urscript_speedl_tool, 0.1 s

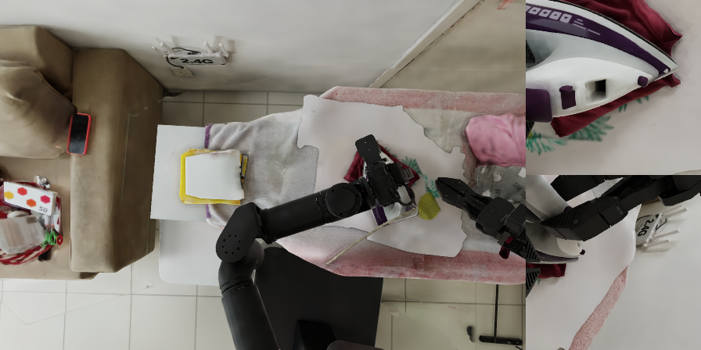R 481 894 11, -56 61 57, 71 0 70, 5. L 377 954 21, 44 90 -2, 84 -41 36, 46. Camera 1089, 0 100 4, 100 0 0

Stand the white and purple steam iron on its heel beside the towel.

speedl(in_tool([-0.042, -0.021, -0.050, -0.12, 0.07, 0.07]), a=5) # right
rq_move(220) # right
speedl(in_tool([-0.005, 0.072, -0.108, -0.08, 0.65, 0.41]), a=5) # left
rq_move(253) # left
